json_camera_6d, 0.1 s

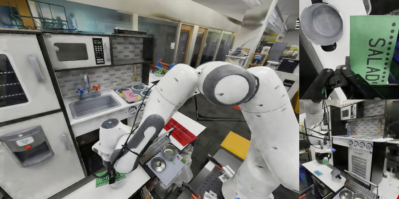R -200 400 628, -12 89 43, 32 45 -83, 65. Camera 907, 6 -87 -48
{"arm": {"position": [-0.200, 0.400, 0.628], "rotation": [0.938, -0.039, 0.343, 0.324, 0.448, -0.833], "gripper": 0.065}}

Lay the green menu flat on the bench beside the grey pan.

{"arm": {"position": [-0.236, 0.446, 0.638], "rotation": [0.883, -0.087, 0.462, 0.452, 0.429, -0.782], "gripper": 0.025}}
